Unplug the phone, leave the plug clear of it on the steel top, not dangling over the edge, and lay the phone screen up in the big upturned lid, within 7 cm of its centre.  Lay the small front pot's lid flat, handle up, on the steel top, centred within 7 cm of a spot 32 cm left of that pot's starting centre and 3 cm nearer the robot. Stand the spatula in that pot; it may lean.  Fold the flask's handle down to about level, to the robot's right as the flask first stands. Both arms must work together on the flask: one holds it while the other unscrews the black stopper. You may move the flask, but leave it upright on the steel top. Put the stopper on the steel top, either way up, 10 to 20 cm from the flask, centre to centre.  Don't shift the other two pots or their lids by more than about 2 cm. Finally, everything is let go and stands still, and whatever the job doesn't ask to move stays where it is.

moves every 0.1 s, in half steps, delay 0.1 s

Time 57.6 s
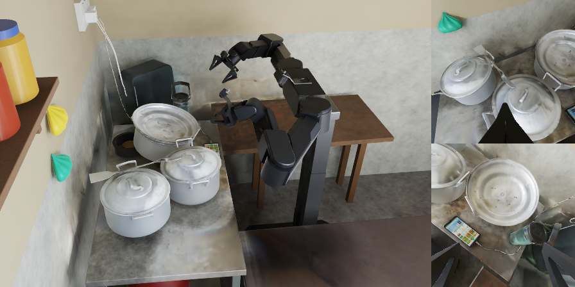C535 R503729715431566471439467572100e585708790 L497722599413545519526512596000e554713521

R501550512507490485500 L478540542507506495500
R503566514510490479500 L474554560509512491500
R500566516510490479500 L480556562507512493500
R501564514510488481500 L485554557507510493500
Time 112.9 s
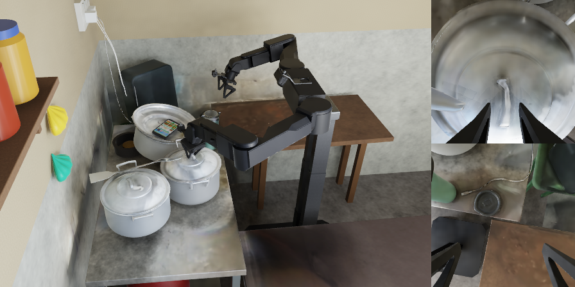C535 R511774758460591489474500596100e601708789 L476775615483597519573500568033e529710544

L500500500500500500466
L500500500500500500480
L500500500500500500490
L500500500500500500491
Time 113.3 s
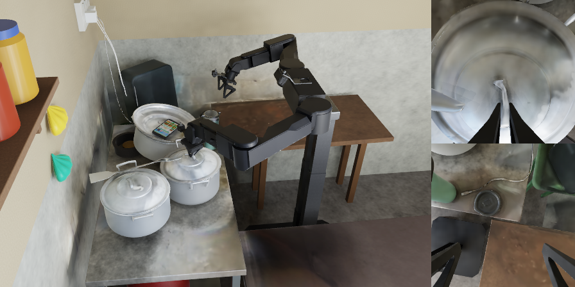C535 R511774758460591489474500596100e601708789 L476775615482597520574500568010e529710544

L500500500500500500491
L500486500
L500474500
L502470496
L507472495
L526468498
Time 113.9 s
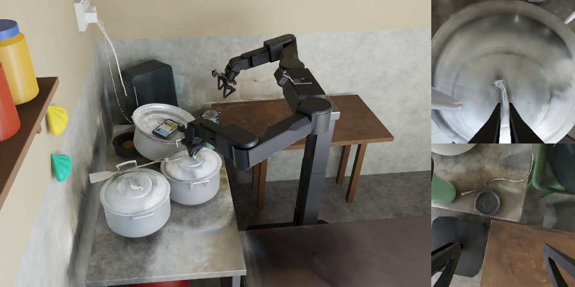C535 R511774758460591489474500596100e601708789 L476775615484597519573499568010e529710544

L550464507
L569462511
L573462513502504504491
L573458511502504504491
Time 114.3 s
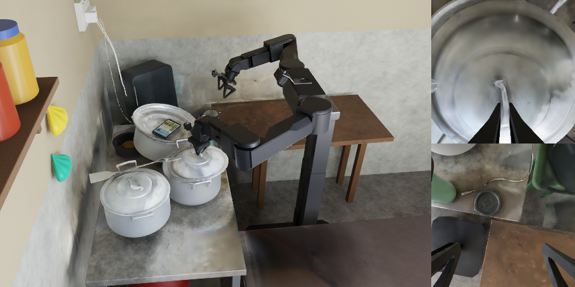C535 R511774758460591489474500596100e601708789 L487773617484597518572499569010e531709542

L575456511502504504491
L569458511501504506491e520466484
L569460513501504506491e517464488
L571460511501504506491
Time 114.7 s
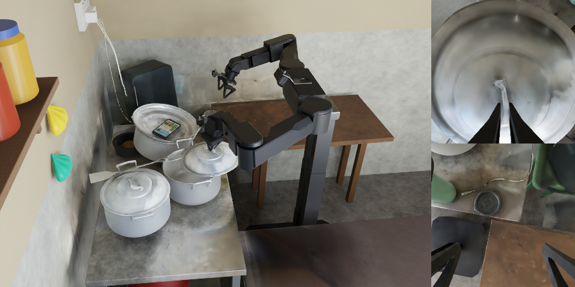C535 R511774758460591489474500596100e601708789 L500768620483597518572500569010e533706540

L571468509
L561462490
L549450471502500504491
L517446443501496506491
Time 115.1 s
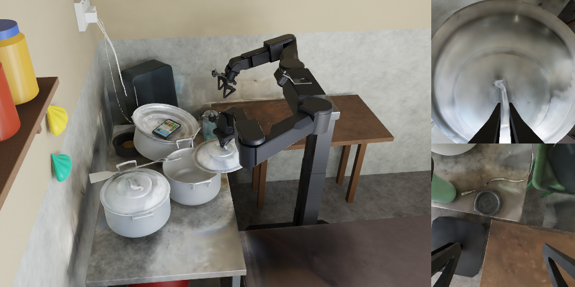C535 R511774758460591489474500596100e601708789 L512765619485597518573499568010e537703537

L494450433501498506491
L479454424501492506491e578464445
L477462446501490506491e556464465
L471462441499490508491
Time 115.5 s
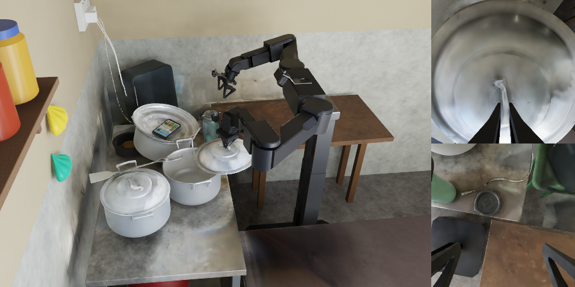C535 R511774758460591489474500596100e601708789 L512758608484597518573499569010e547700528

L478468436502494504491
L474462415502488504491
L476466437502488504491
L477472442501490506491
